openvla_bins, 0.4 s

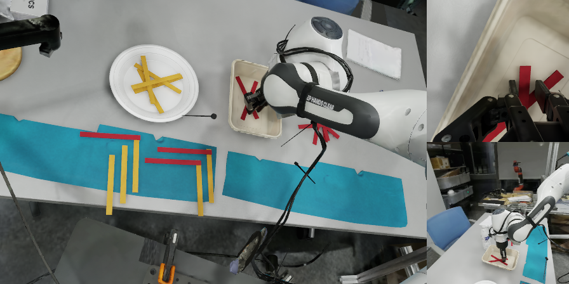R 114 -93 1044, -32 40 86, -86 25 -44, 27. Camera 865, 31 -36 -88

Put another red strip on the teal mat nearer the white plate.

127 128 128 127 128 128 76
